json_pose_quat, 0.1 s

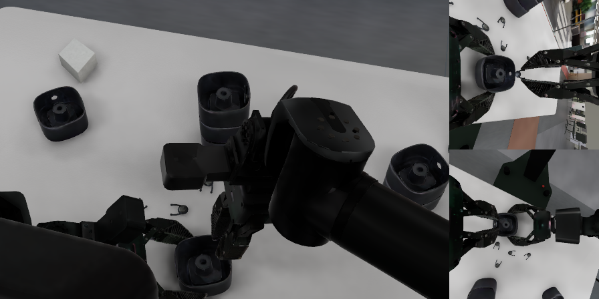R 401 -40 94, -12 28 -95, 92 39 0, 20. L 393 -17 7, 32 -76 -57, -92 -39 0, 80. Camera -13 -144 951, 55 13 -83, 23 -97 0
{"right": {"position": [0.401, -0.040, 0.094], "rotation": [0.126, -0.545, -0.825, -0.085], "gripper": 0.020}, "left": {"position": [0.393, -0.017, 0.007], "rotation": [0.255, 0.739, -0.489, 0.387], "gripper": 0.080}}

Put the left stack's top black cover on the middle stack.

{"right": {"position": [0.402, -0.041, 0.090], "gripper": 0.000}, "left": {"rotation": [0.256, 0.739, -0.489, 0.387], "gripper": 0.040}}
